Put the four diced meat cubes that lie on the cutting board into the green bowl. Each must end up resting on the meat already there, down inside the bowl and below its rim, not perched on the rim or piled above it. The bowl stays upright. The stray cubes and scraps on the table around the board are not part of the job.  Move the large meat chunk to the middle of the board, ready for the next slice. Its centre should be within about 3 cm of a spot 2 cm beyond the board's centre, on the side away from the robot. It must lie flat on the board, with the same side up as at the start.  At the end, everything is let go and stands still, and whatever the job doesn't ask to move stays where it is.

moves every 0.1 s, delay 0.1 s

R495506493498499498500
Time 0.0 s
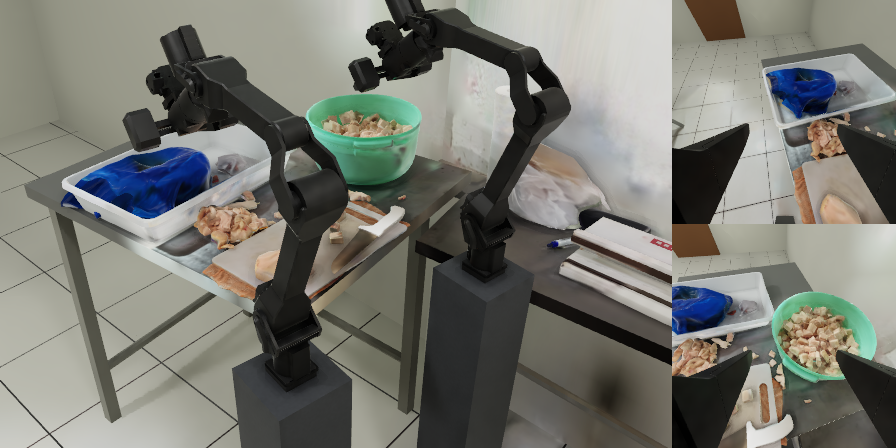C532 R518618586454563562579498561085 L427617516451561562579502561087

R490513487496499496500
R480525475489497490500
R475534468483496485500
R472540462478494480500
R472543461475493477500
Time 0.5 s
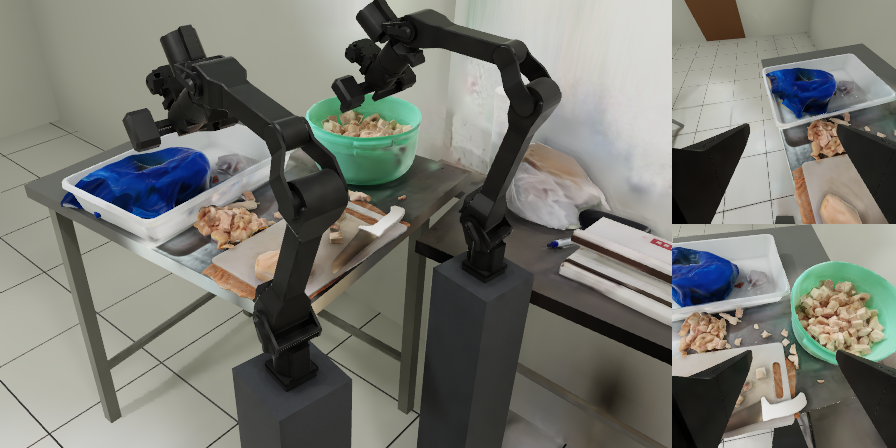C532 R508631573465583544575497566085 L427617516451561562579502561086

R472546462474493476500
R473547463474493476500
R477548469478494480500
R481548474482495484500
R489538485489498491500
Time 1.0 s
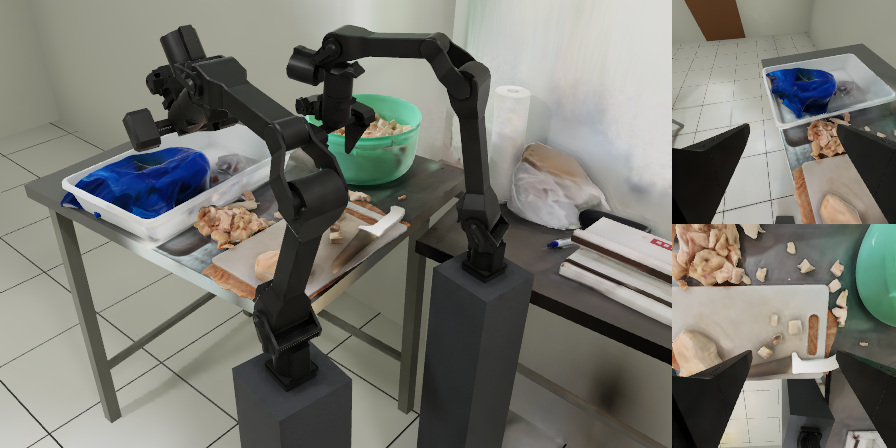C532 R496655557497600504566498575085 L427617516451561562579502561086

R495528492495499496500
R499513498
R500505500
hold
hold
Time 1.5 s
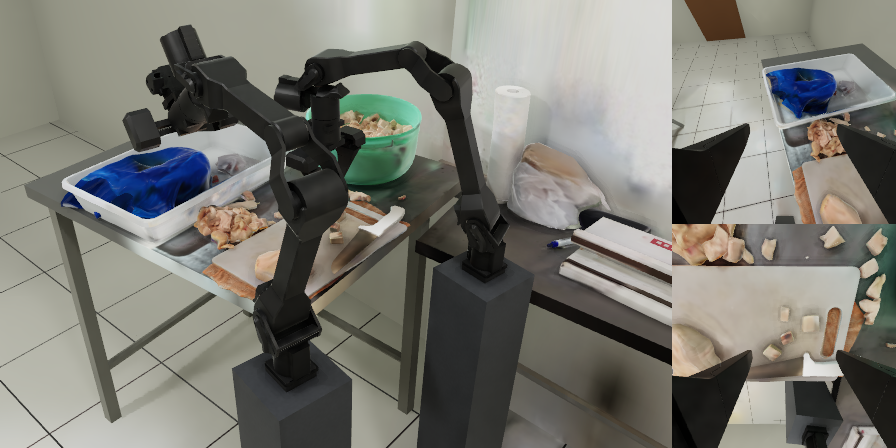C532 R495662555501600500566499575085 L427617516451561562579502561086

hold
R493506502500501500460
R487513504500502500460
R487519504500503500460
R489521504500503500479
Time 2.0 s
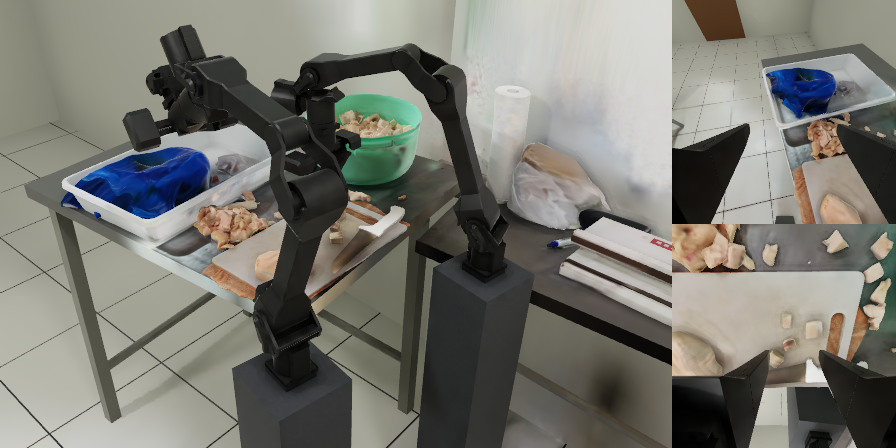C532 R491667556501600500567500574028 L427617516451561562579502562086

R492524502500503500500
R494526501500504500500
R496527501
R498526501
R500525500
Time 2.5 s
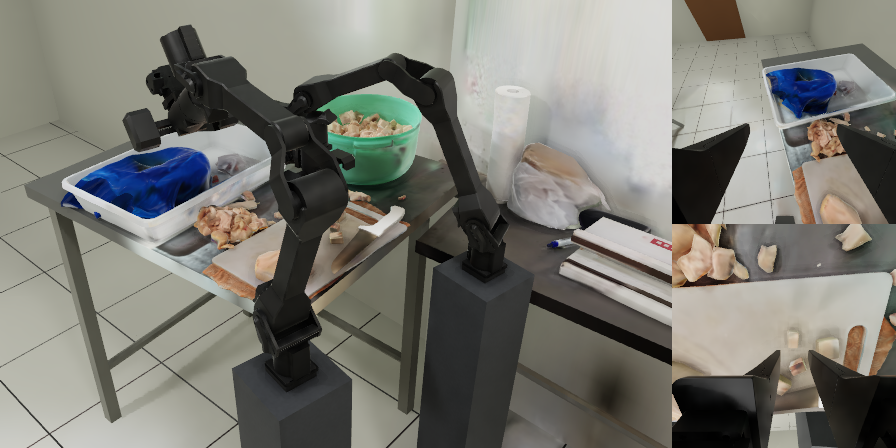C532 R488679557501600500571499570028 L427617516451561562579502562086

R500524500
R500519500
R500514500
R500507500500500500473
R501503500500500499473
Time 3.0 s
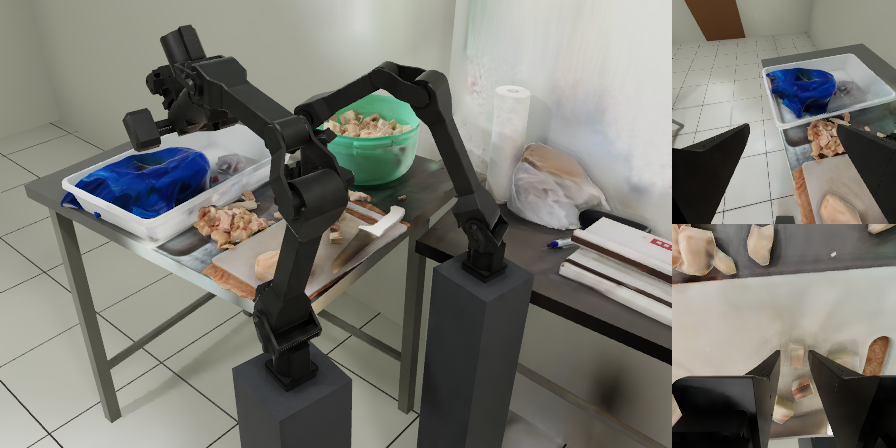C532 R488687557501600500571499570015 L427617516451561562579502562086

R501500500500500499486
R500500500500500500495
R500500500500500500495
R500501499500500500495
hold
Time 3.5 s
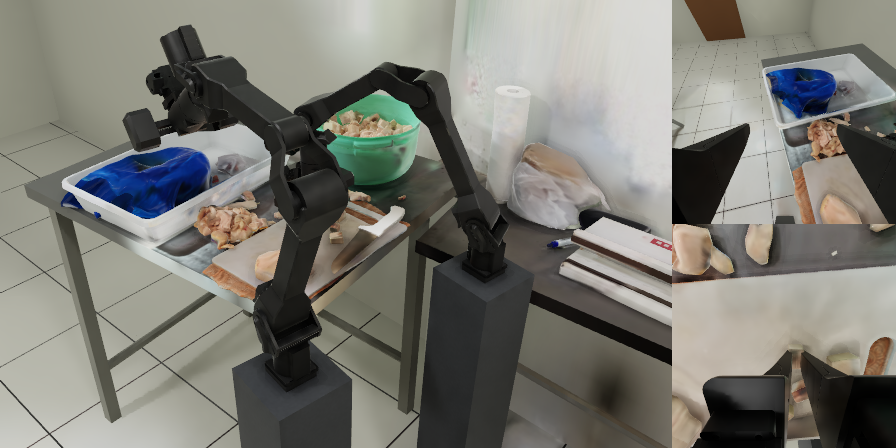C532 R488687557501600500571499571006 L427617516451561562579502562086

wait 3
R501488500500500500508
R502476501
R501455507501501501500
R503442512502503502500
R508435522505505504500
R512437530508506505500
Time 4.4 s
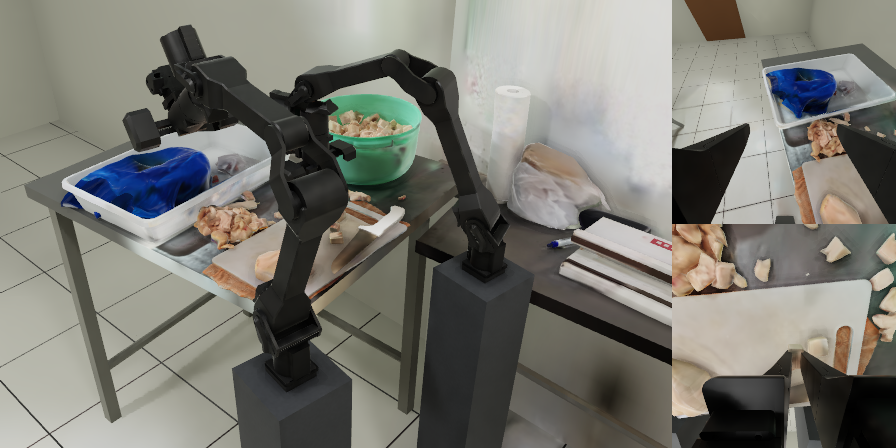C532 R490666561499600502573499568007 L427617516451561562579502562086

R515445543510508507500
R519452550510509507500
R523466558511510507500
R524474562512510508500
R525488565511509508500
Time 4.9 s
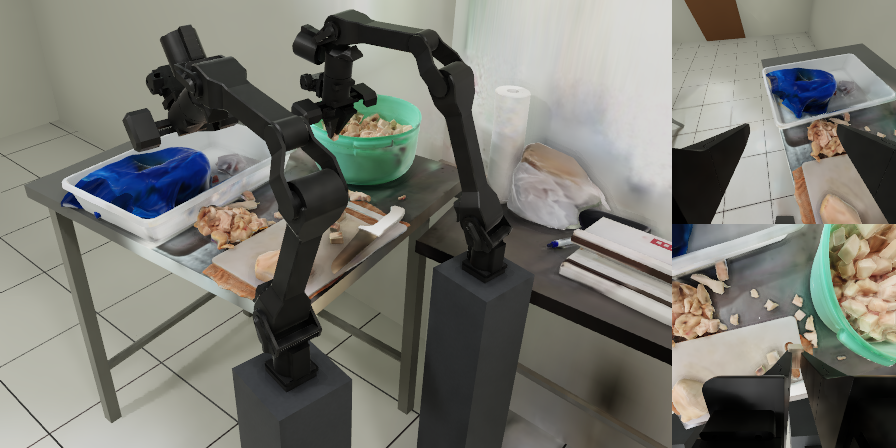C532 R499645587489597521583497555007 L427617516451561562579502562086

R526495567511509508500
R526506566510509507500
R526514565509509506500
R524523560507506505500
R522528557506505504500
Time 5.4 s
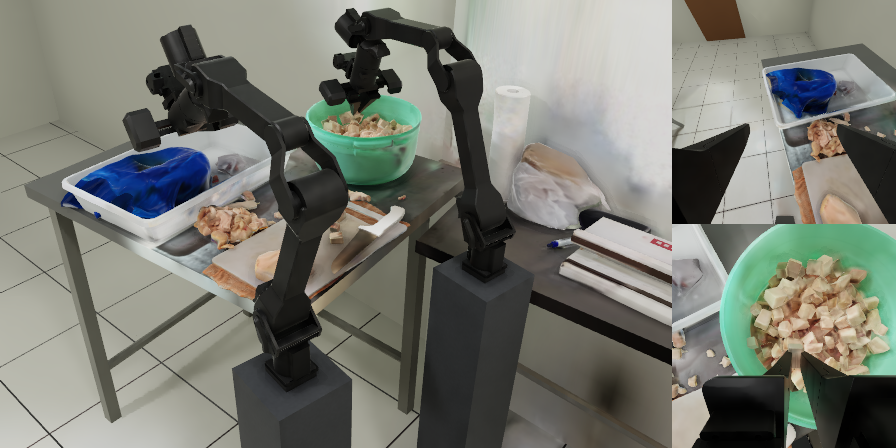C532 R513649620483591539591499542007 L427617516451561562579502562086

R517527543503502502500
R512523531
R506515519
R504511513
R502504507
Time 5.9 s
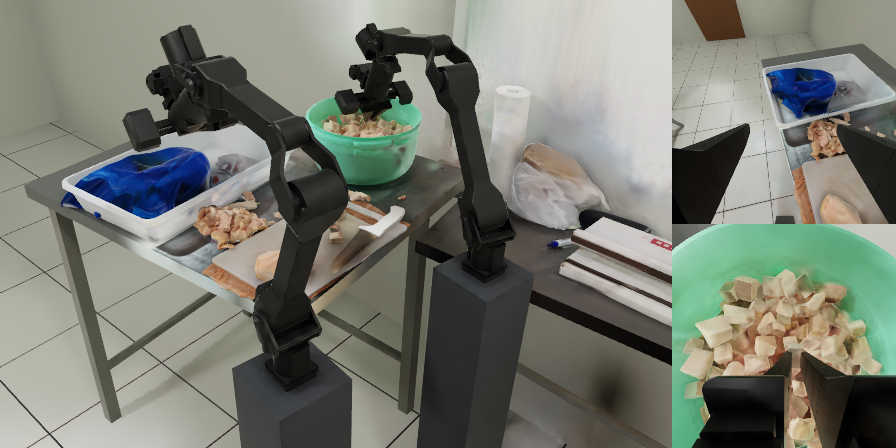C532 R518660634482589541592500540007 L427617516451561562579502562086

R500501502
R500498501
hold
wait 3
R501500500500500500514
R500500500501500500514
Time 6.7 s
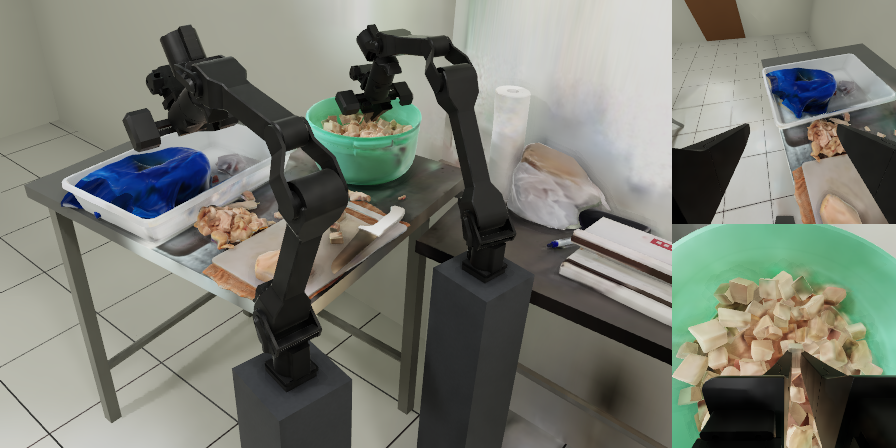C532 R519660635482589541592500540012 L427617516451561562579502562086

R500500500500500500509
hold
hold
hold
hold
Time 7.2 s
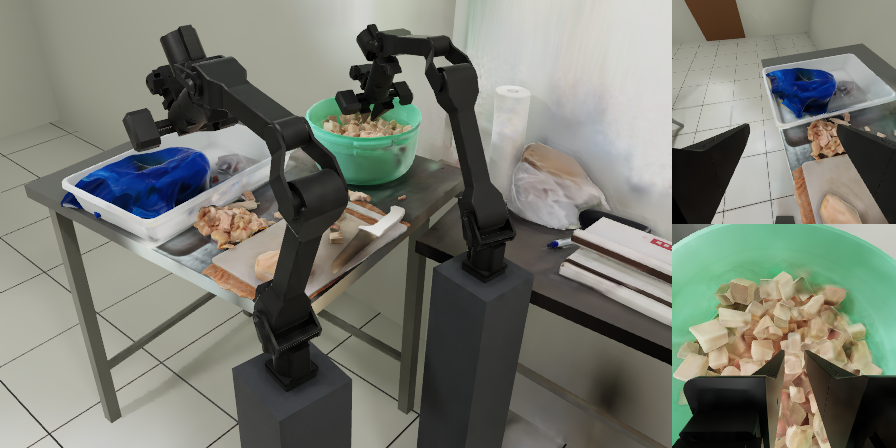C532 R519660635482589541591500540020 L427617516451561562579502562086

R498493491501500500505
R495485483502500501505
R490475466502502502516
R488469454502504503514
R486470443498509503507
R485474439494513503500
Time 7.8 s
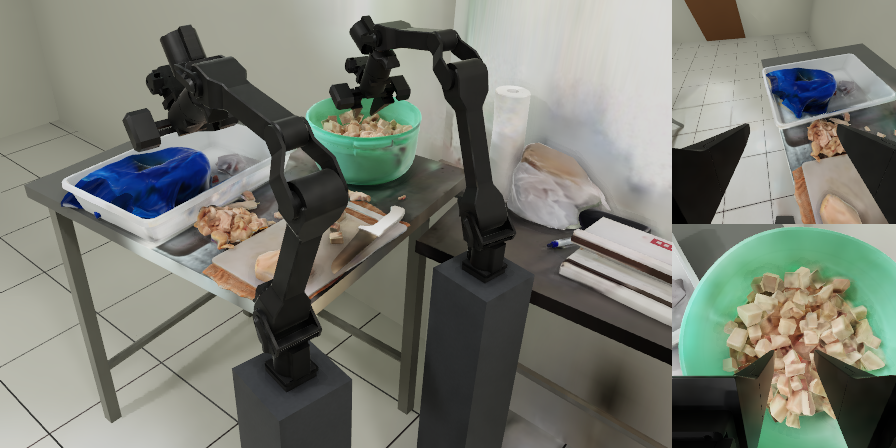C532 R513648617481588544593502536037 L427617516451561562579502562086

R484481435490517503500
R484486433488519504500
R484494432486520503500
R483499432484521503500
R483509433483521501500
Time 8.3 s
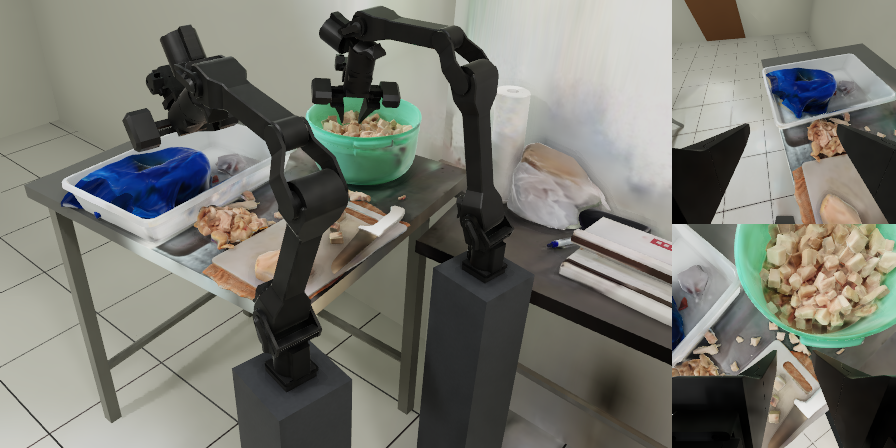C532 R506642585490595529599510502035 L427617516451561562579502562086

R484517434482521501500
R486529439483519499500
R487539444483518498500
R490548458487513496500
R493555470490510495500
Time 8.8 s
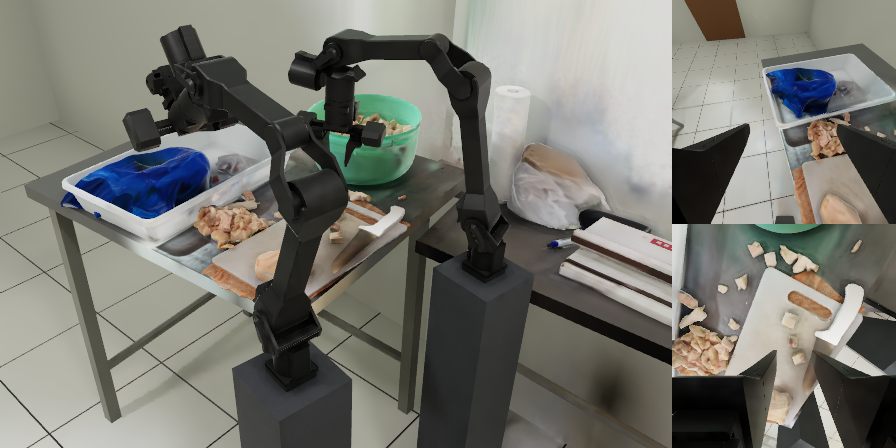C532 R499657556498600504595503469035 L427617516451561562579502562086

R497545485495505496500
R499533493498502498500
R499515499
R500505500
hold
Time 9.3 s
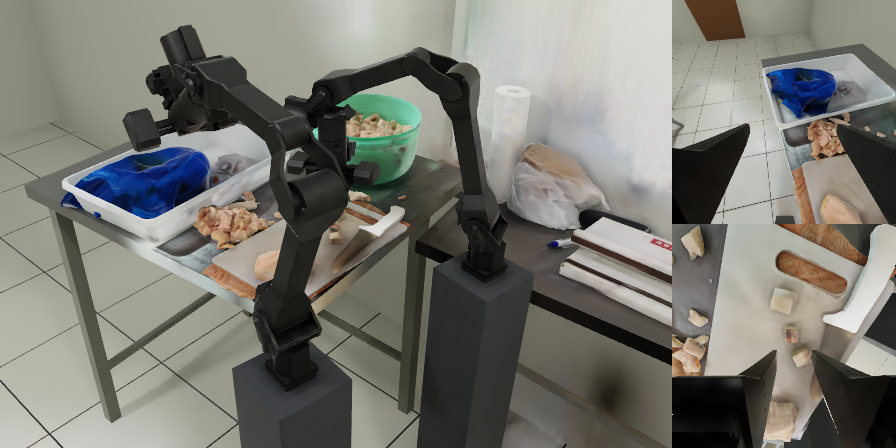C532 R498672552502600500594498465035 L427617516451561562579502562086

hold
hold
hold
R500513501
R499526501
R500534501
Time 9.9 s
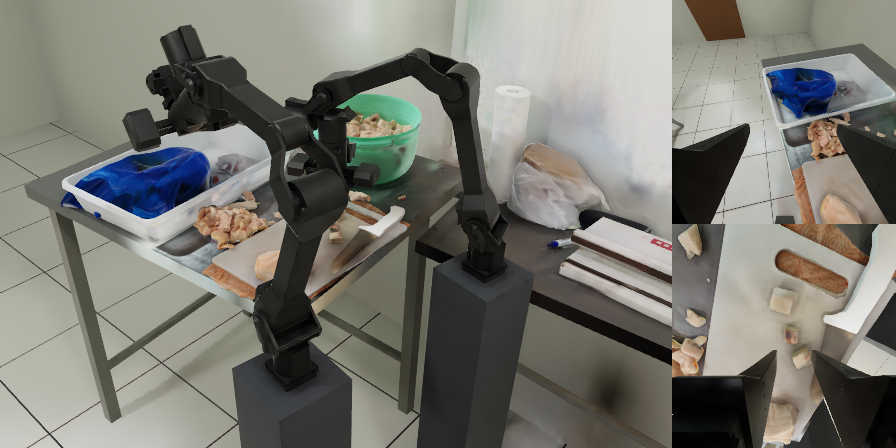C532 R498676552502600500594499465035 L427617516451561562579502562086

R500533501
R500524501
R501517500
R501508500500500499466
R501503499500500499466
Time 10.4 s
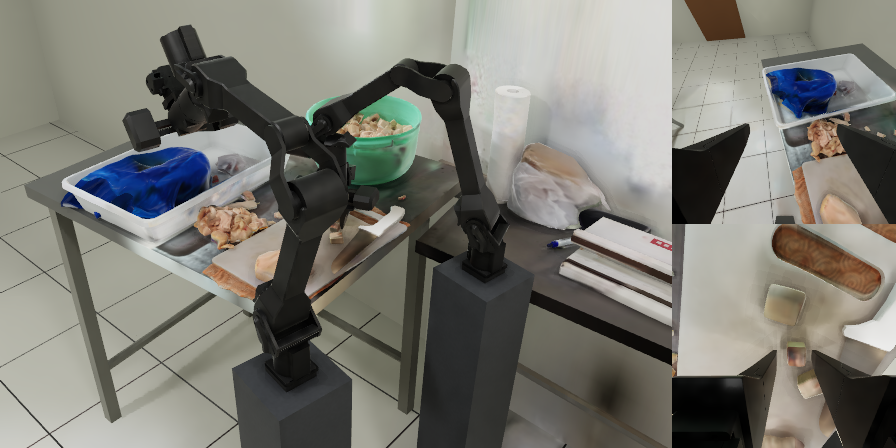C532 R498687552502600500594498465022 L427617516451561562579502562086

R500500500500500500479
R500500500500500500491
R501501500499500500491
R500500500500500500491
hold
hold
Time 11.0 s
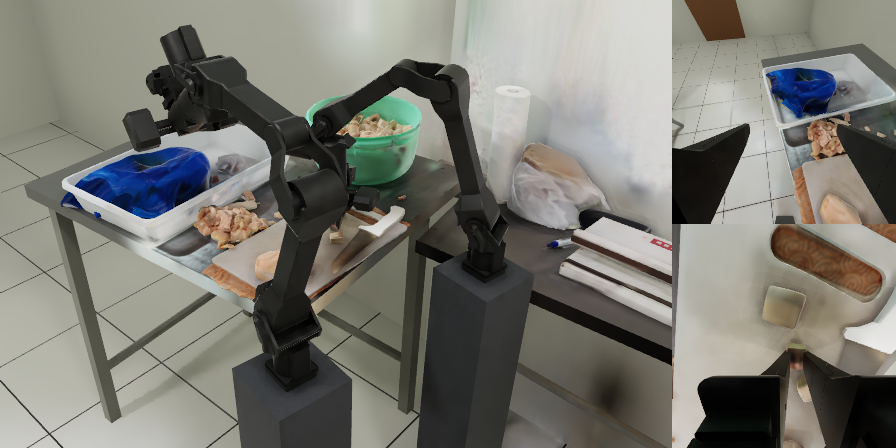C532 R499687552502600500594498465010 L427617516451561562579502562086

hold
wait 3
R501487501500500500508
R501474502
R500453509502496500500
R501440515504492500500
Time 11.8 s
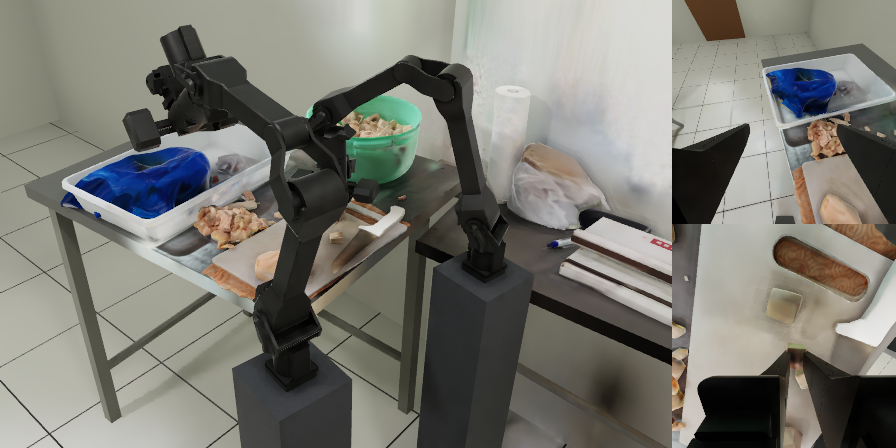C532 R498678554502600501594498466011 L427617516451561562579502562086

R502434529509485502500
R506437538512480501500
R506446552514476501500
R507454559515474501500
R507467567515473502500
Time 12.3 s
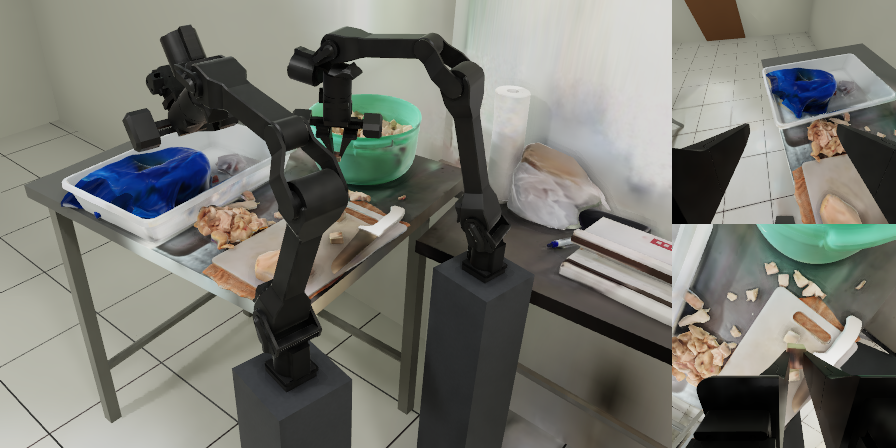C532 R500648574496598519600504501011 L427617516451561562579502562086

R508477570516473501500
R508491573515474501500
R508500574514475501500
R507516570512479501500
R507527566510483501500
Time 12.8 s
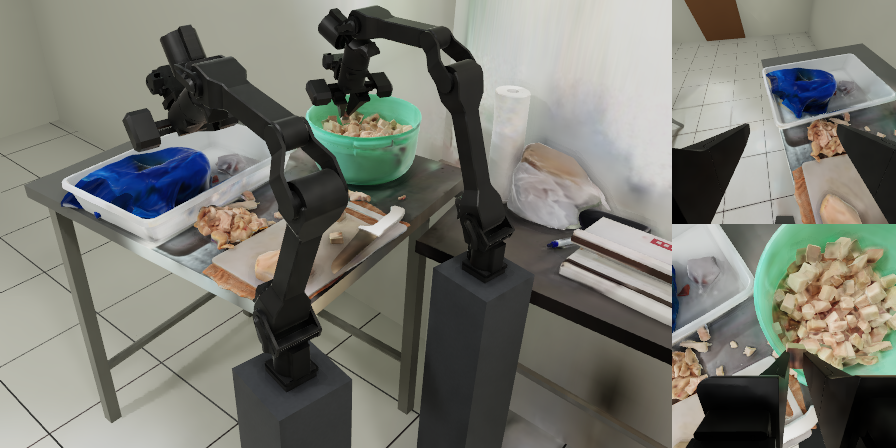C532 R504645610480591537590501544011 L427617516451561562579502562086

R505532547505491500500
R504531531501496500500
R500523516
R500518510
R501509504
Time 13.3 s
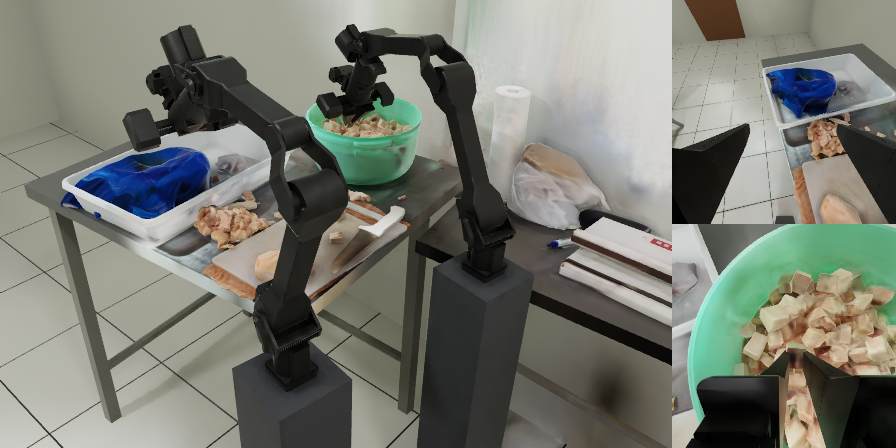C532 R506658624477589539586501551011 L427617516451561562579502562086

R499504501
hold
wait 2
R500500500500500500514
R500500500500500500513
R500500500500500500507
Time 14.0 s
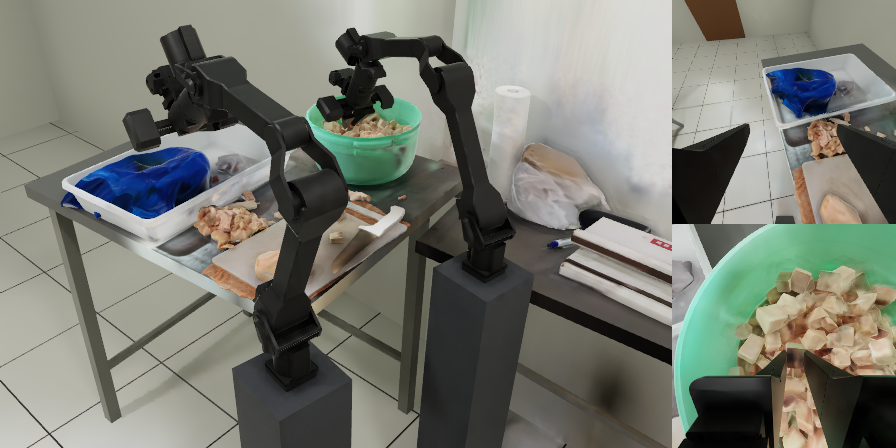C532 R506659625477589539586500551027 L427617516451561562579502562086

hold
hold
hold
hold
R499488494502500501507
R498476489503500501507
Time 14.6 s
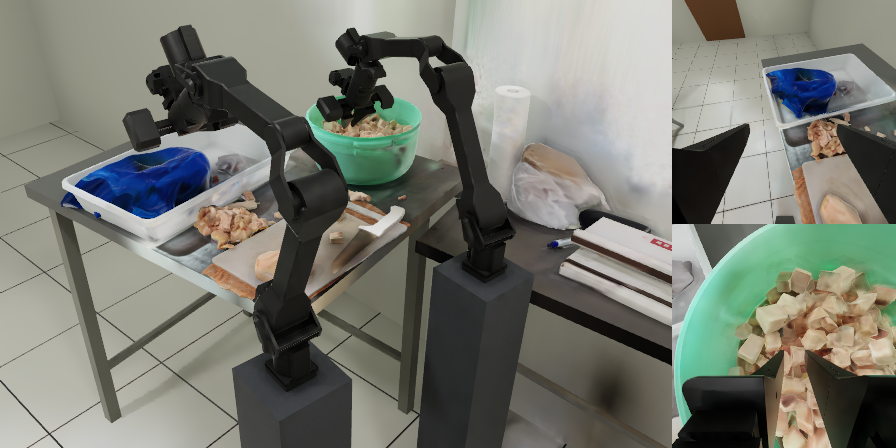C532 R506658624476589539586500551024 L427617516451561562579502562086

R496463469501508503526
R494457453498516505523
R492469436491528506512
R492482429485537507500
R493500428480542506500
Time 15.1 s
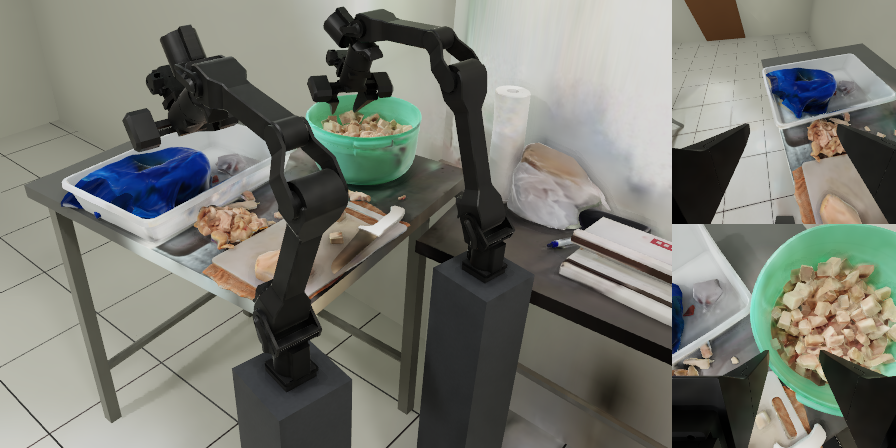C532 R502642601484591539598510519047 L427617516451561562579502562086

R493509431478543506500
R494526436477542504500
R494538439476542502500
R495552451478535499500
R497560463482529497500
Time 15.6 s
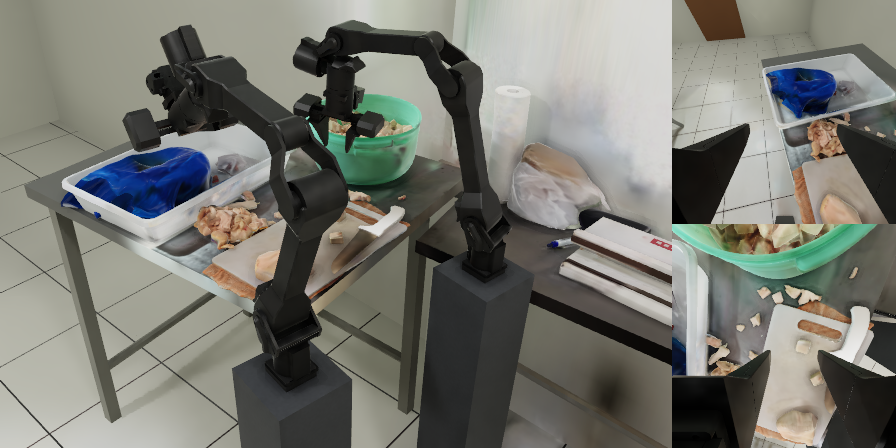C532 R500655570497600509584507446047 L427617516451561562579502562086

R499551480490515496500
R500537491495506497500
R500518498
R501507500
hold
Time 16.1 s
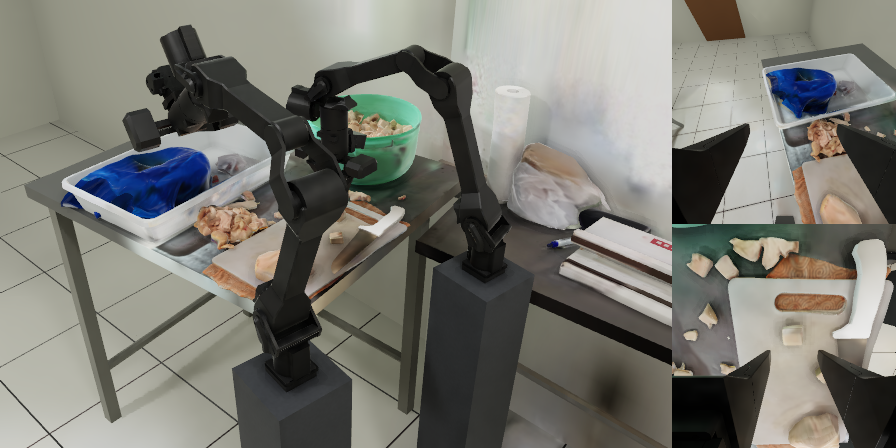C532 R500672565502600499576498435047 L427617516451561562579502562086

hold
R500513500
R501526499
R501533499
R501532499
R501525500
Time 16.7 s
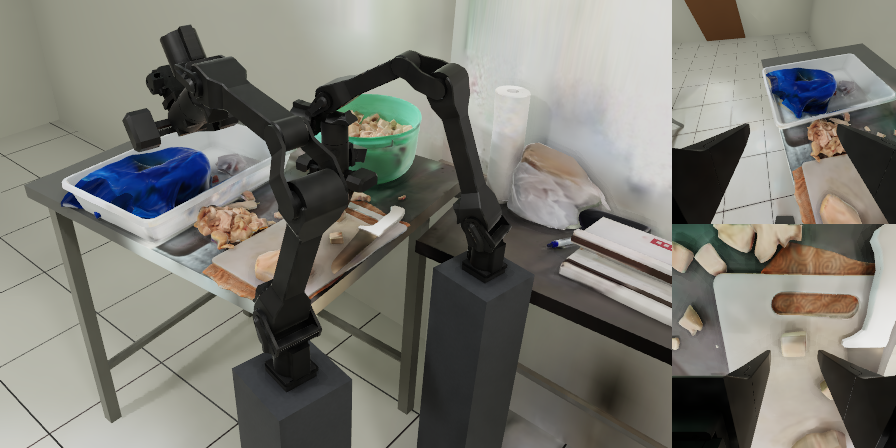C532 R500683565502600500576498435047 L427617516451561562579502562086

R501517500
R499507500500500500460
R500503500500500500460
R500501500500500500466
R501501500500500499480
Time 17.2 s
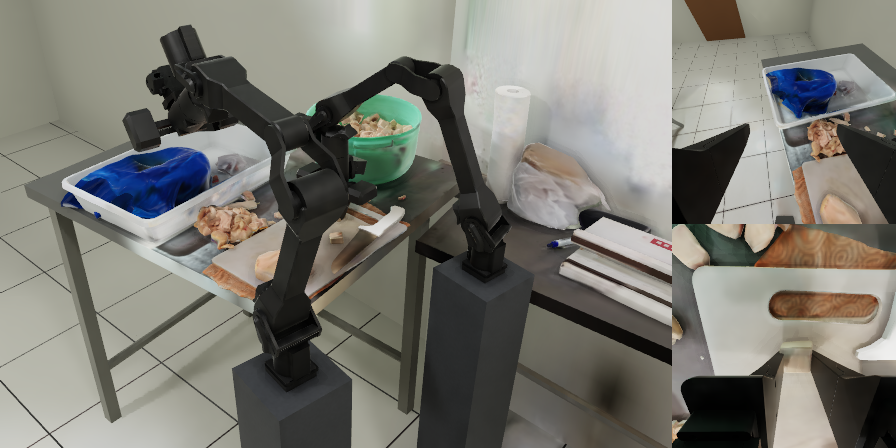C532 R500687565502600499576498435021 L427617516451561562579502562086

R500500500500500500480
R500499500500500500480
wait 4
R500488500501500501508
R500475501501500502500
R501454504504495503500
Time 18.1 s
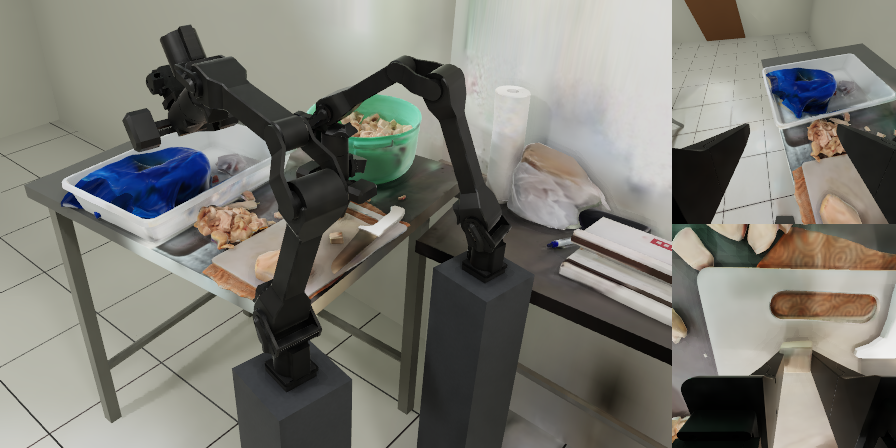C532 R500683565501600500576499435022 L427617516451561562579502562086

R503440507507490504500
R506433516511482503508
R510432522513476501500
R515440536515471499500
R520448546516468497500
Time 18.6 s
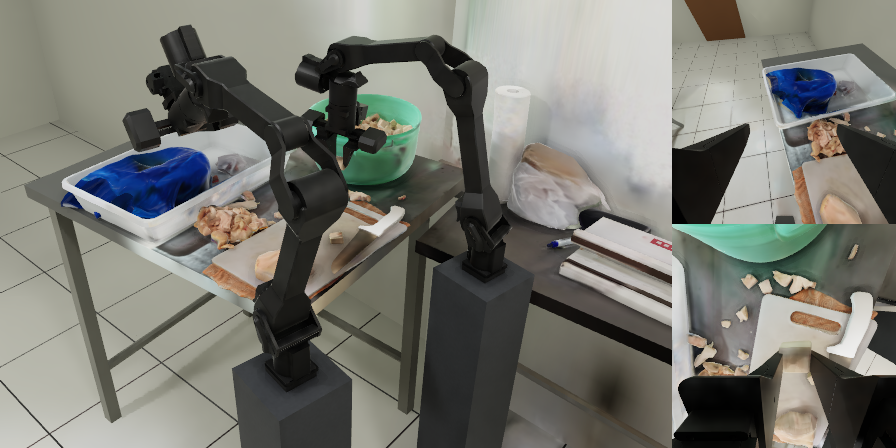C532 R503652574494598516593511464023 L427617516451561562579502562086

R525468557515468495500
R528484563515467494500
R529503565512468493500
R529515565510470493500
R527525560506475494500
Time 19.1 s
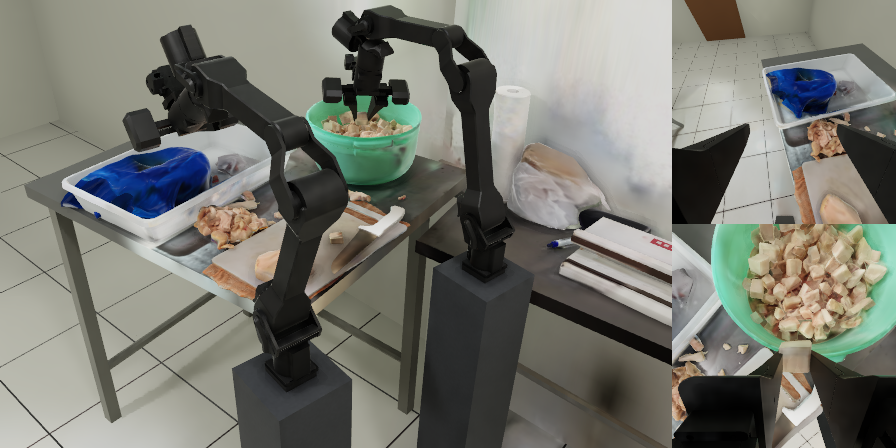C532 R516646604489594533598505521023 L427617516451561562579502562086

R526531556503479494500
R519527543500489496500
R514522533499496498500
R508515521498500500500
R506511514
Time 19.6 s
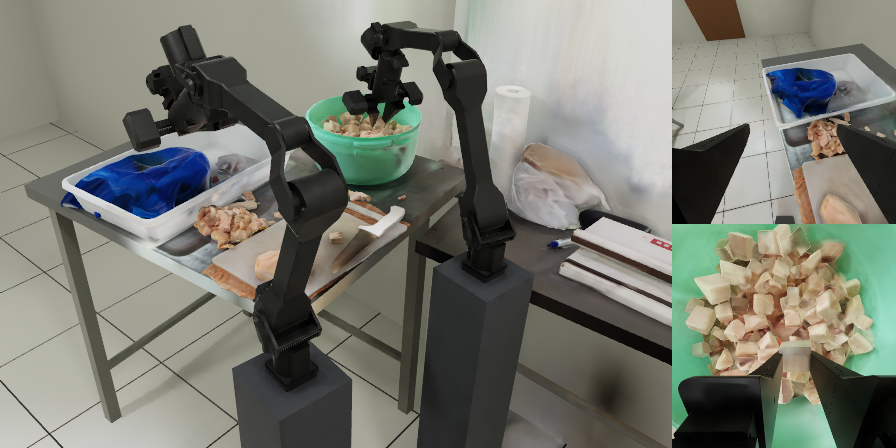C532 R525659624487594531593500538023 L427617516451561562579502562086

R502505507
R500501502
hold
hold
hold
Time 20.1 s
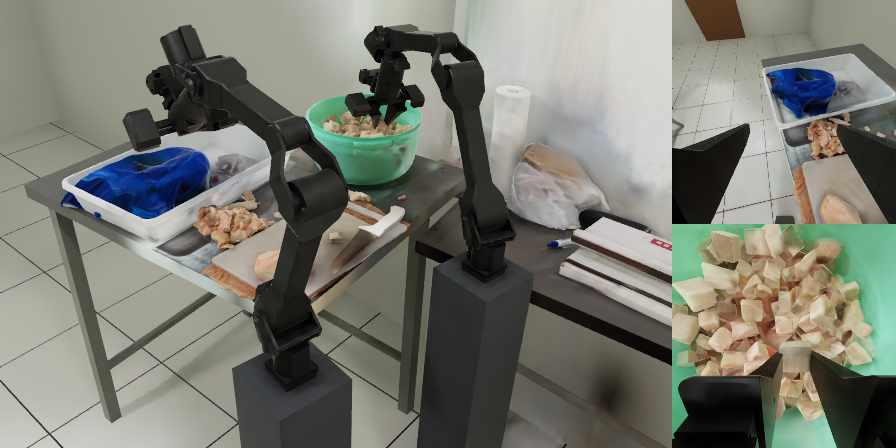C532 R525660626487594530593500538023 L427617516451561562579502562086

R500500500500500499514
R500500500500500499513
R500500500500500500508
hold
hold
hold
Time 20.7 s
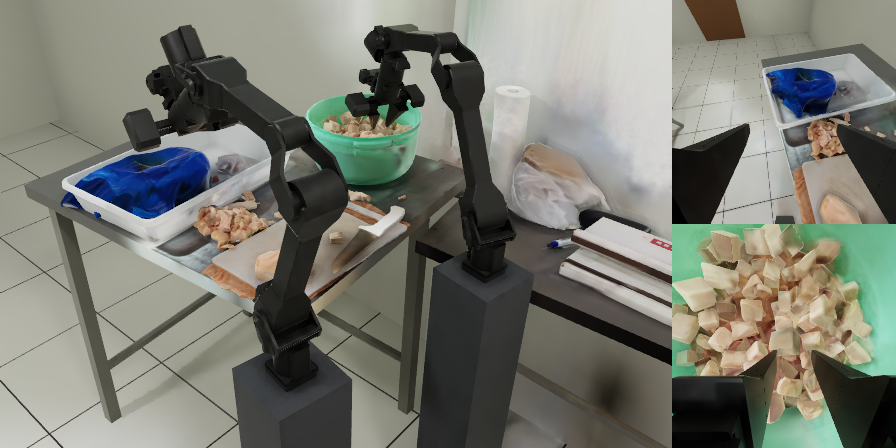C532 R526660626488595530593500538034 L427617516451561562579502562086

hold
R498490494500500500506
R496480487500500500506
R489469470500497499508
R485463456499494498505
R481469443498485496500
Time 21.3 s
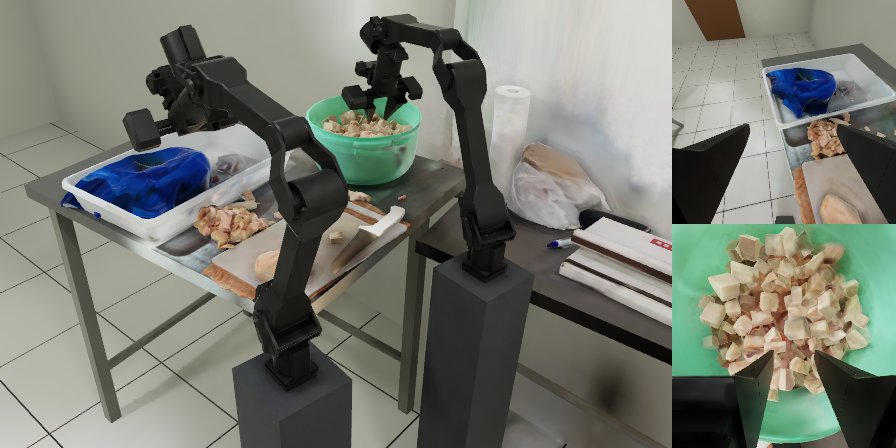C532 R521649615487595529591499542044 L427617516451561562579502562086

R479475438497478495500
R478486434496472493500
R478491432495468492500
R478499432495465491500
R478505432494464491500
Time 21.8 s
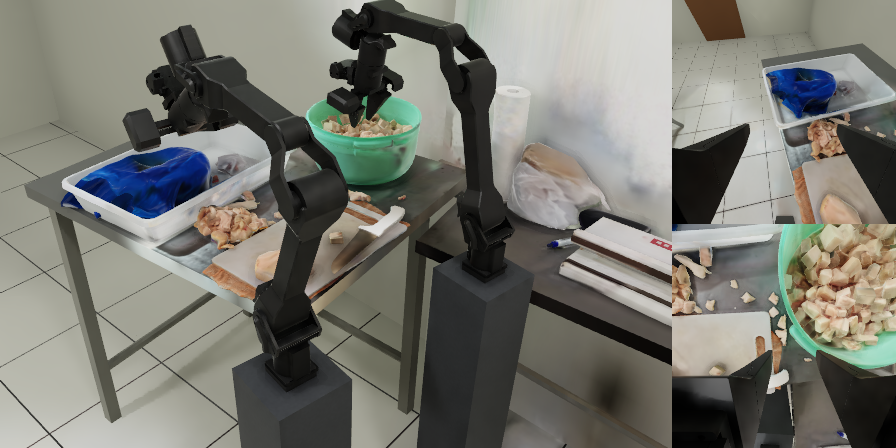C532 R510642582488598516560494580044 L427617516451561562579502562086

R478513433494465491500
R479518434495466491500
R480528438495468492500
R481535441496470493500
R486545454497478494500
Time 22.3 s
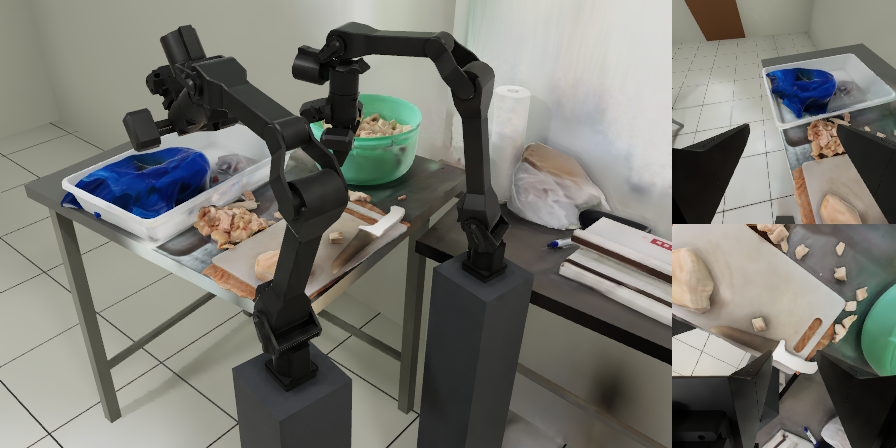C532 R501653549498600502506498600044 L427617516451561562579502562086

R489552465498484496500
R494544482499493498500
R497533491
R499516498
R500506499
